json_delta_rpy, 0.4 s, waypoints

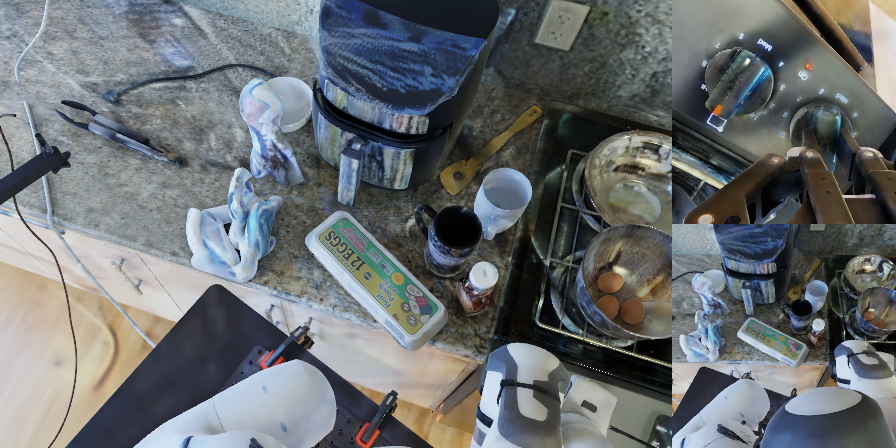R 351 -319 -2, 44 15 -88, -71 66 -24, 20. Camera 9 -141 1040, 35 25 -90, 59 -81 0

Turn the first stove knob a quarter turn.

{"arm": {"position": {"x": -0.5, "y": 0.7, "z": 1.0}, "rotation": {"roll": -17.0, "pitch": -0.8, "yaw": 31.8}, "grip": 0.00}}
